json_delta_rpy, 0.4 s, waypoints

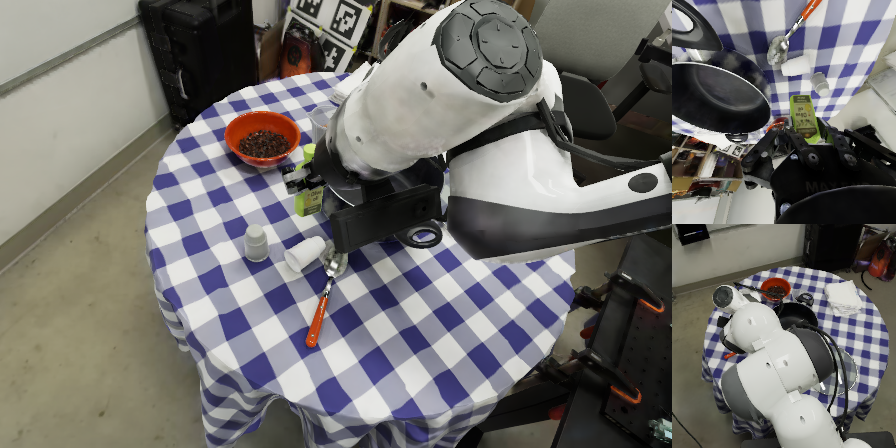R 685 245 185, 50 -11 -86, 34 94 8, 40. Camera 456 516 573, 32 -50 -80, -75 -65 11

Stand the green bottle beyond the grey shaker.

{"arm": {"position": {"x": 107.7, "y": 47.9, "z": -76.4}, "rotation": {"roll": -3.0, "pitch": -3.1, "yaw": 0.2}, "grip": 0.00}}
